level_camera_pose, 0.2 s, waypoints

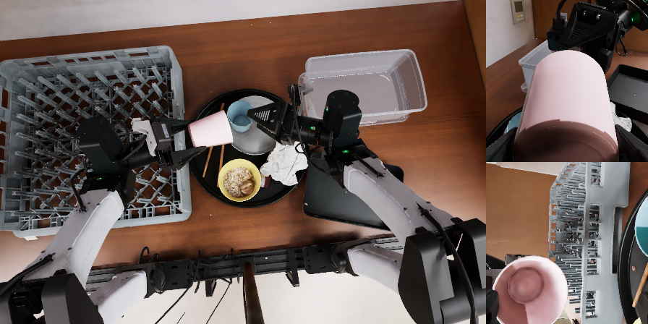R 36 582 209, -93 24 28, 27 96 6, 93. L -102 561 164, 93 11 34, 35 -5 -94, 61. Camera 778, 0 98 19, 100 0 0
R509645302407524528527596506093 L474640291593511534535495406061

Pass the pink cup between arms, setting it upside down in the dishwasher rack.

R509644307413537533547583530094 L470637292590519540539508408040
